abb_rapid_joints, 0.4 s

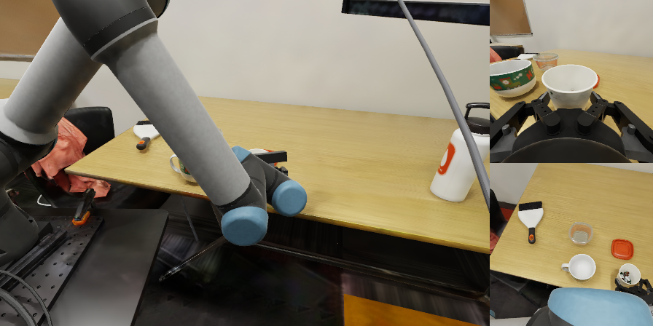R joints -270 -42 104 -116 -24 -128, 361 -524 57, 91 24 -34, 26 -97 0, 85. Camera -357 -517 518, 85 4 -52, 4 -100 0
MoveAbsJ [-269.8,-42.3,103.7,-115.7,-24.4,-128.2], vmax, fine, tool0;
g_MoveTo 84.8;

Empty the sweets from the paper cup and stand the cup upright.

MoveAbsJ [-269.4,-42.1,103.8,-116.6,-24.2,-127.6], vmax, fine, tool0;
g_MoveTo 84.7;
